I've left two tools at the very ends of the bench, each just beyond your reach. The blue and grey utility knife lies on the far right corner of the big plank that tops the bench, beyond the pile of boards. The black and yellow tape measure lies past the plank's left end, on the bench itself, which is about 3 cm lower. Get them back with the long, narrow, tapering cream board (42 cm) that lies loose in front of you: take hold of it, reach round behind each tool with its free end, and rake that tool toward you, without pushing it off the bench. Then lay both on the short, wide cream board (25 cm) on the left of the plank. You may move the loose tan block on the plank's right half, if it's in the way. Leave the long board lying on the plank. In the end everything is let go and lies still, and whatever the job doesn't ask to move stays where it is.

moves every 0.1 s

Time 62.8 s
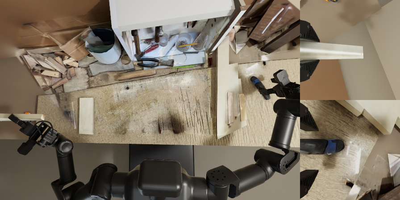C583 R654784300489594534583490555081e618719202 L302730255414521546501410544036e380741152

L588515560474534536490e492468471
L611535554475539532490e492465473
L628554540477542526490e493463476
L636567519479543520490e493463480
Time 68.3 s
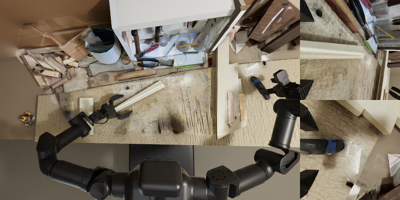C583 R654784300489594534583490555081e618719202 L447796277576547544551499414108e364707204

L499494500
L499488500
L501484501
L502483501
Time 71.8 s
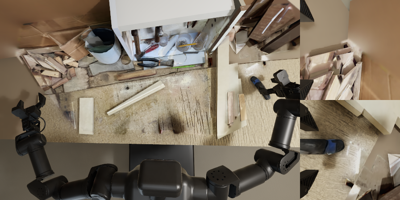C583 R654784300489594534583490555081e618719202 L288770286455548575589514544108e365724168

L428522451495475491500e499505517
L430529440495472488500e499505520
L443535435495472485500e500504521
L461538439496475484500e500503520
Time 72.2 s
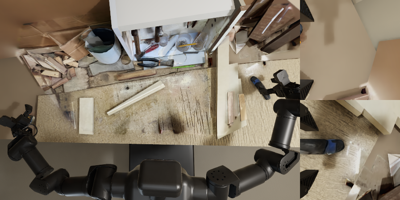C583 R654784300489594534583490555081e618719202 L265781266441561553571507570108e365726174

L479532453497481486500e499501517
L491521471498489490500e499500511
L497507489500495496500e499499506
hold
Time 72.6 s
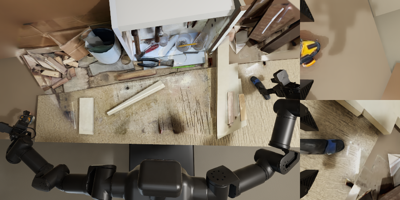C583 R654784300489594534583490555081e618719202 L259790253442571541557500582108e365726179

hold
hold
hold
R500505499 L500506498
R500510498 L500512497
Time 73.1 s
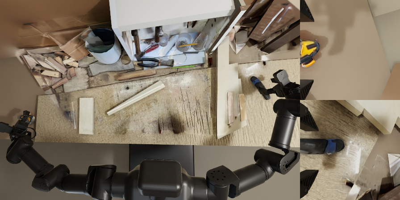C583 R654785300489593534583490555081e618719202 L259791252442570541557500582108e365726179

R499515497 L501517496500499499500
R499515497500499500500 L501517497500498499500
R499511498 L501511499
R500511498 L501511498
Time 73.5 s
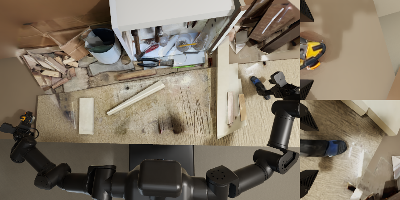C583 R654790300489593534583490555081e618721201 L259797251441571540556499583108e366728180

R499513498 L500513498500499500500
R499515497 L502517497
R499515497 L502516497500498500500
R500511498 L501511498
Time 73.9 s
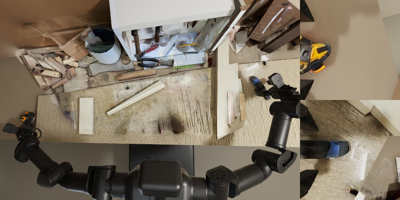C583 R654795299489593534583490555081e617723201 L260802250441571539554500584108e367730181

R499509499 L501509499
R500508499 L500506501
R500506499500499500460 L501505501500500499460
R501503499500499499460 L501502501500500499460
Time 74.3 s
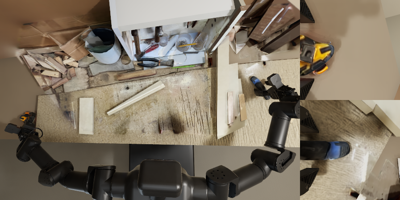C583 R654797299489593534582489556064e616723202 L260805250441571538554500584098e367731183

R501502499499500499460 L500500500500500500460
R500501499499500500460 L500499501500500500460
R500501499500500500460 L500500500500500500460
R500501499500500500465 L500501499499500500460
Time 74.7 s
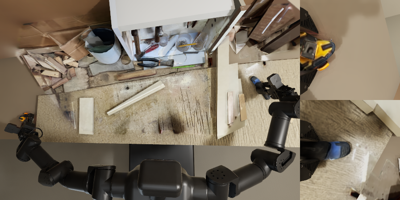C583 R654797299489593534582489556036e616724202 L260804250441571538554499584070e367731183

R500501499500500500465 L500501499499500500460
R500501499500500500465 L500501500500500500460
R500495499 L500494500
R500489499 L500488500
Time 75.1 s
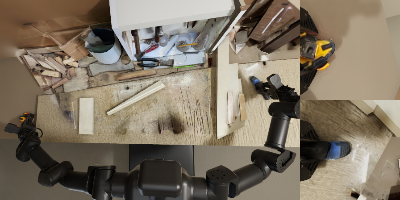C583 R653797299489594534582490556036e617723201 L260804249441571538554500584070e367731182

R501484500 L499483501
R502481502 L498480503
R501481501 L498479503
R501481502 L498479503
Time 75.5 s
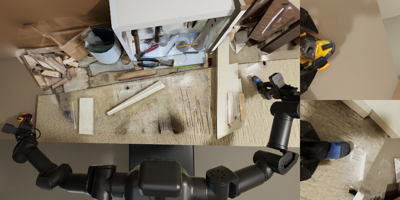C583 R653791298489594533582490556036e618721200 L260799249441572537554500584070e366729179

R502487502 L498485503
R502486502 L497485503
R501483502 L498483502
R502479502 L498479503
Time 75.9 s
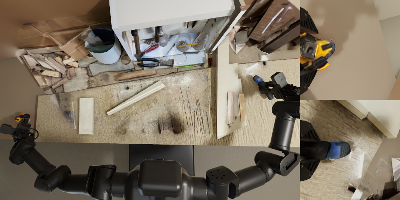C583 R653787298489594533582490556036e619719200 L260794249441572537554500584070e366728177

R501479503 L498479504
R502479503 L498479504
R501480503 L498479503
R502486502 L498485503
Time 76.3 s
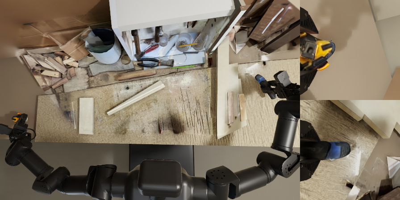C583 R653781298489594533582490556036e620717199 L260788249441572538554500584070e365727175

R501492502 L498491503
R501495502 L499495503
R501495502 L499495503
R501495502 L499495503
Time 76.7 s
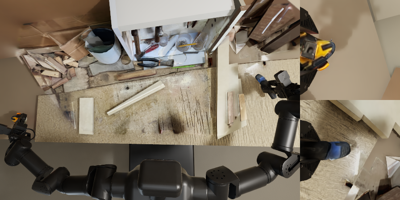C583 R653780298489594533582490556036e620717199 L260787249441571538554500584070e365726175

R501495502 L498496502
R501497501 L499497502
R501498501
hold
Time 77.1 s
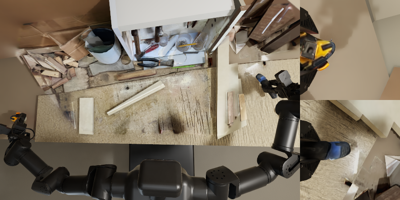C583 R654779299489593534582489556036e620717199 L260786250441571538554500584070e365726175

hold
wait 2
R490495508501497499490e499499503
R463480529504490496490e498496509
R430461550507481493490e496491517
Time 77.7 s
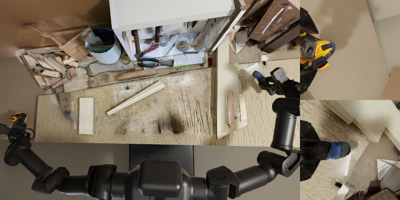C583 R648777303490593535579486560036e620716200 L260787250441571538554500584070e365726175

R405448557510475491490e496487521
R398445549511474490490e496485520
R408454532509477491490e496486517
R439470517506485494490e497490511
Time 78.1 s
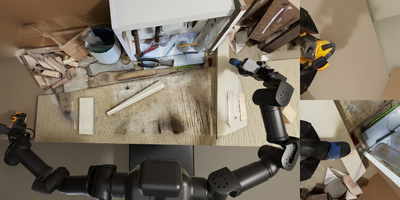C583 R609756322488589543550468580036e618711208 L260787250441571538554500584070e365726175

R474487507503494498490e499495505
R494497502
hold
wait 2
R487505500499498500490e498502503
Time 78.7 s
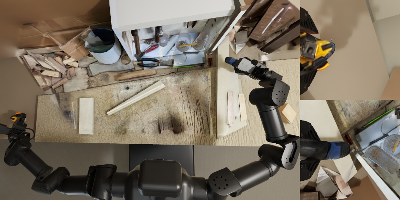C583 R605755323488589544547466581036e617710210 L260787250441571538554500584070e365726175

R451520500497491501490e491509512
R401537497494481503490e481518524
R356550485491471504490e469525535
R401532486494480503490e478517524
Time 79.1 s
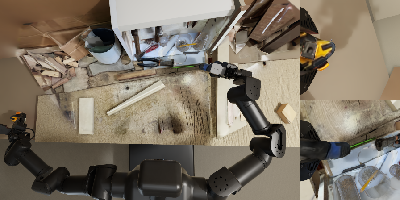C583 R572767322476591534529474592036e612715217 L260787250441571538554500584070e365726175

R387529472494476502490e472517526
R354532449493468501490e459519534
R377526453494473502490e466516527
R390520441495473501490e464512524
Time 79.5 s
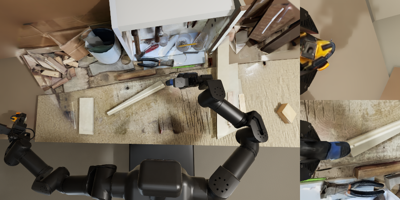C583 R521779305465593513492483598036e597723229 L260787250441571538554500584070e365726175

R380517419496467500490e454511528
R401513429496472501490e462510521
R426509429497475499490e465506517
R431509422499474498490e461503517
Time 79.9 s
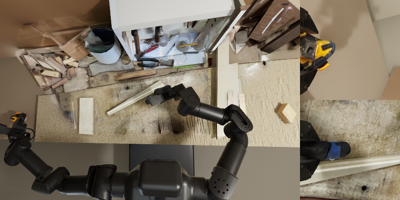C583 R485785277464593496456487589036e584725237 L260787250441571538554500584070e365726175

R427508407498470499490e457504517
R462505443499482499490e474501509
R486501478500493499490e489500504
R497500495
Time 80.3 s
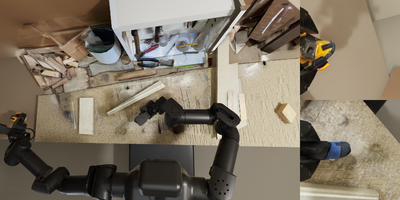C583 R470786258467593486438489577036e574726241 L260787250441571538554500584070e365726175

hold
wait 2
L501498503500502501490e500499499
L505490514501507503490e499498496
L514481529501515506490e499496492
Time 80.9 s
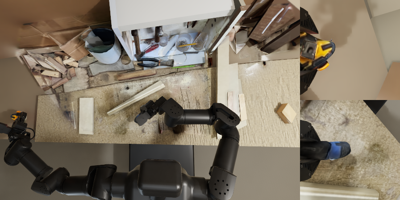C583 R470786258467593487438489577036e574726241 L261785252441570541557500582070e365726175

L526474543502523509490e499494488
L543471554502530509490e498492485
L564476557500535508490e498490484
L586482556499540507490e498487483
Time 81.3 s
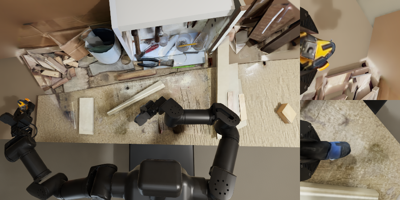C583 R470786258467593487438489577036e574726241 L283774275460562568588506547070e364722169

L607492549498543505490e498486482
L622504533495545502490e498484483
L630513515494545500490e498484485
L627516498493542498490e499484487
